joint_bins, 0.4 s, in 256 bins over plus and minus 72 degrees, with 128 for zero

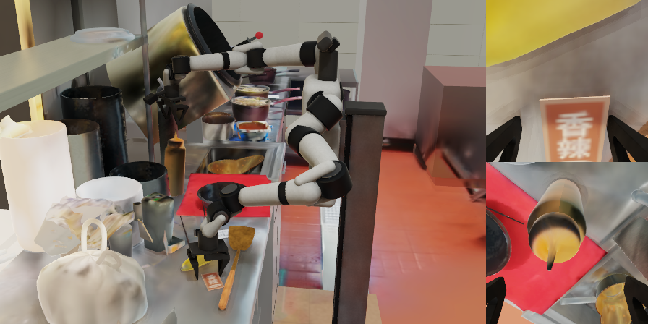R joints -78 23 -58 -63 -4 77 -84, 551 -199 428, 1 0 -100, 68 -73 0, 89. L joints 44 80 35 -132 -8 39 -69, 302 402 142, 2 0 -100, -91 -41 -1, 64. Camera 23 1727 978, 13 -93 -34, -99 -13 0

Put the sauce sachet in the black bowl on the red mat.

128 128 128 128 128 128 128 255 128 128 126 127 128 130 129 160
